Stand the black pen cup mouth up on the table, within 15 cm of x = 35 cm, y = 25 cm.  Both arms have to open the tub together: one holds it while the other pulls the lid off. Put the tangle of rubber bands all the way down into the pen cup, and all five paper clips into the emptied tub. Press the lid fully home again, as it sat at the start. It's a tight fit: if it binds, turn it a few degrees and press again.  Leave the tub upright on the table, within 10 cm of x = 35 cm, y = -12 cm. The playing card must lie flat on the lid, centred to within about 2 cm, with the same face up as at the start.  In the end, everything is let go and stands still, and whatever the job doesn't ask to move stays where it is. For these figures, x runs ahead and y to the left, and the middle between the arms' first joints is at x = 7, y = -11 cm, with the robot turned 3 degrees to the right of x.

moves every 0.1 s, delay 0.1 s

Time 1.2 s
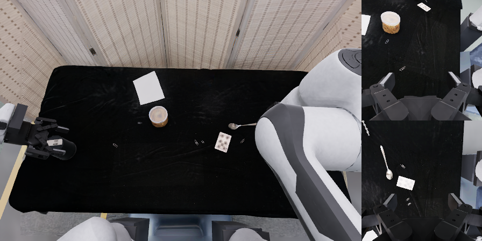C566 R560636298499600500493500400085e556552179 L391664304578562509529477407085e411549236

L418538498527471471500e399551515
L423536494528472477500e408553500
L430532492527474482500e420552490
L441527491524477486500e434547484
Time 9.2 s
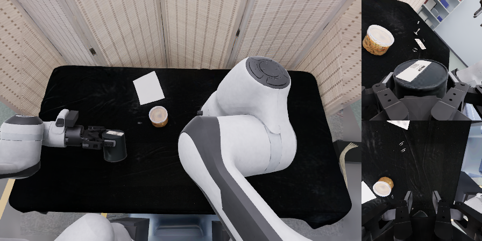C566 R505637298474596501499501400036e560549188 L435673312594535505530427439080e408552249

R457506505498501505500 L497490496465490498490
R455506505498501506500 L497490496460489498490
R448506505499500507500 L496490496453486497490
R459506504499500505500 L496490496465490498490
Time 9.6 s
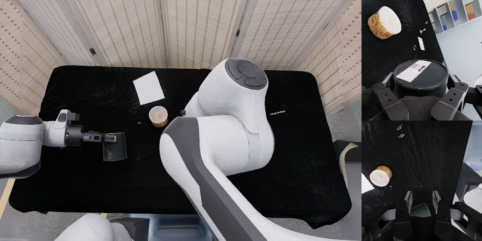C566 R493638299468595501499501400036e559547192 L435673312594535505535410475080e408552249

R457506504498500505500 L496490496464490497490
R454506504498500505500 L496490496460488497490
R448505505498500506500 L496489496454486497490
R458505504498501505500 L497489496465490497490
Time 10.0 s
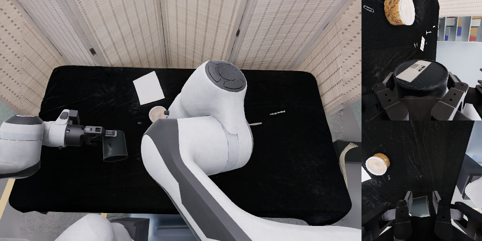C566 R482638299464593501501501400036e558546197 L435674312593535505534407516080e409552249

R456506504498501505500 L497489496464490497490
R454506505498501506500 L497489497460488497490
R448506505498500507500 L497489497453485497490
R458506504498500505500 L497488497465490497490
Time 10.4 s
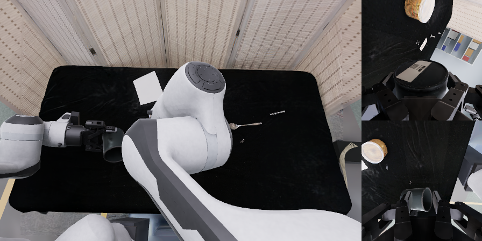C566 R471638300459591501501501400036e556545203 L435674312593536504528421554080e409552250

R457507504498500505500 L497488497466490497490
R459507504498501505500 L497488497466490497490
R459506504499501505500 L497488497465490497490
R462506503499501505500 L497488497469491497490
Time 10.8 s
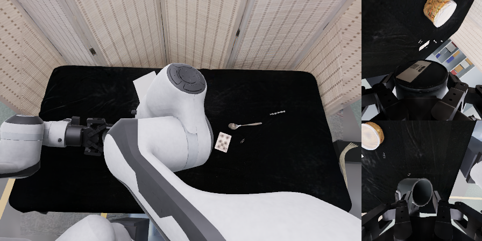C566 R461639300455590500502501400036e553544209 L435674312593536504519443580080e409552250

R466505503498501504500 L497488497474493497490
R475505503498501503500 L497488498482495497490
R479504503498501503500 L497488498479495497490
R480504503499501503500 L497488498477494497490
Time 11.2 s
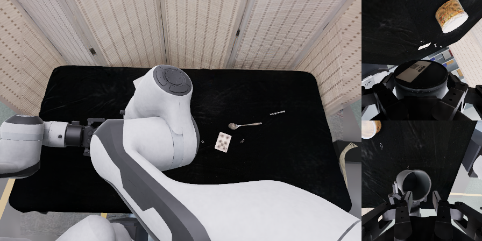C566 R454639300453588499503501400036e551544212 L435674312593536504511461591080e409552250

R481504502499501503500 L497488498475493497490
R480505501 L497489498476493497490
R481505501 L497488498476493497490
R481505502 L497488498476494497490
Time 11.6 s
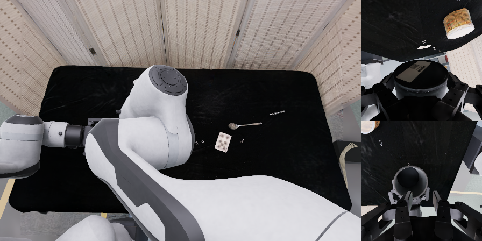C566 R451639300452588499503501400036e550544214 L435674312593536504503482598080e409552250

R482505502498501503500 L497488499479495497490
R485505502498501502500 L498488499486497498490
R488505502 L497488499491499498490
R490504502 L497488499495500498490
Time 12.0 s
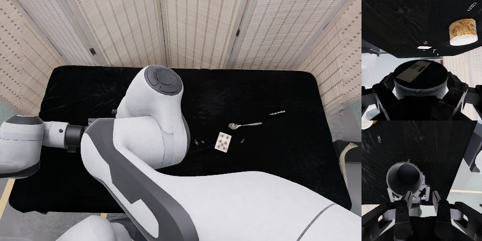C566 R449639301451587499503500400036e549544216 L435674311593536504497497600080e410552250

R491504501 L497488499496501498490
R491504501 L497488499496501498490
R492504501 L497488499497501498490
R494503501 L496490499497501499490
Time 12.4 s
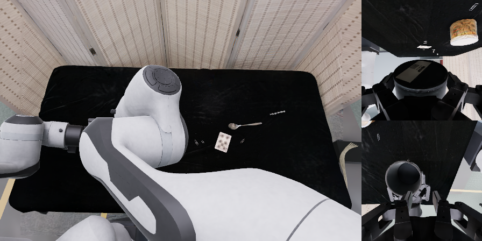C566 R447640301451587499503500400036e548544217 L435673311594535504497499600080e410552250

R497502501 L496493500
L497496501
L498499501
R501498499
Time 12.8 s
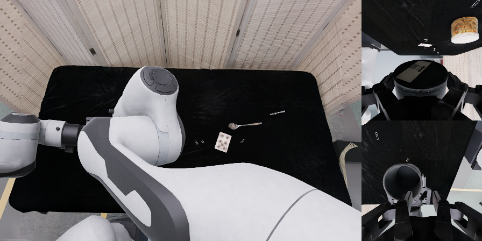C566 R446641301450587498503499400036e548544218 L434670311594535502498500600080e411551249

R502498499 L500503500
R502498499 L501503500
R502499499 L501503500
R502499499 L501503500
R502499499 L500503500
R502499499 L500503500
R502499499 L500502500
R502499499 L500502501
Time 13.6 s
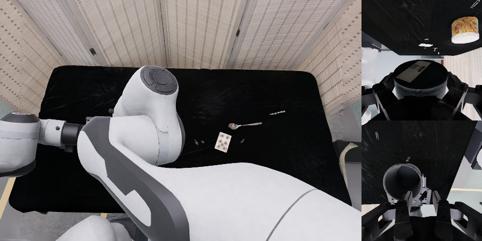C566 R446641301450587498502499400036e548544219 L434670311594535502498501600080e410552249

R502499499
R502499499
R502499499
R502499499
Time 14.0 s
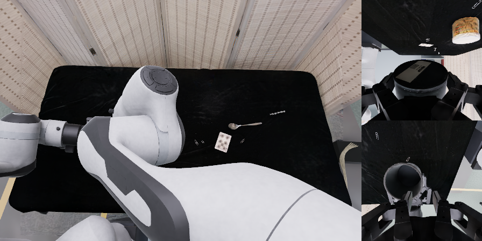C566 R446641301450587498502499400036e548544218 L434671311594534502498501600080e410552249

R502499499
R502499499
R502500499
R502500499
R501506499
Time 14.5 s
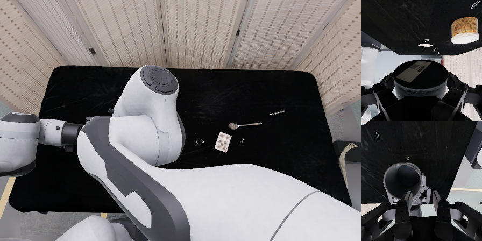C566 R446640301450587499502500400036e548544218 L434671311594534502498501600080e410552249

R500510500
R497520501
R493527503
R492525504
